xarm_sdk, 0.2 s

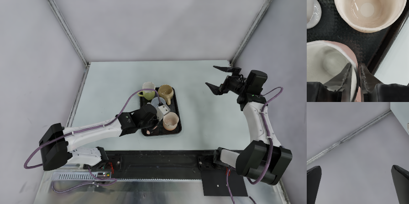R 365 -263 289, 82 50 -30, -46 23 -86, 86. L 185 16 114, 42 -56 -72, -82 -57 -3, 8. Camera -119 12 854, 51 2 -86, 1 -100 -2
right.set_servo_cartesian([365.0, -263.4, 289.2, -109.2, 24.7, -66.9])
right.set_gripper_position(843)
left.set_servo_cartesian([185.1, 15.9, 113.6, -177.9, -44.2, -56.5])
left.set_gripper_position(80)

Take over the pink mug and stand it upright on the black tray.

right.set_servo_cartesian([365.0, -263.4, 289.2, -109.2, 24.7, -66.8])
right.set_gripper_position(850)
left.set_servo_cartesian([185.1, 13.8, 109.6, -178.2, -43.8, -56.3])
left.set_gripper_position(0)
